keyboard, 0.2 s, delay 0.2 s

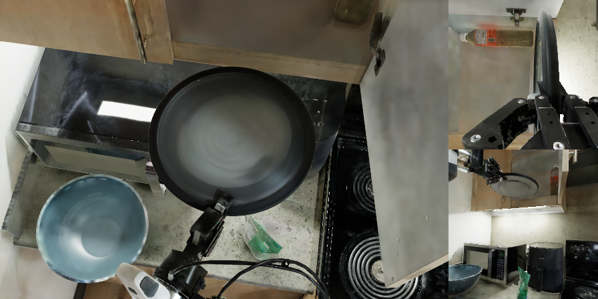R 4 863 266, 52 1 85, 2 100 -2, 15. Camera 1532, 0 92 39, 100 0 0

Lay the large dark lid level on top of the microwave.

> a12 f19 w3 x15
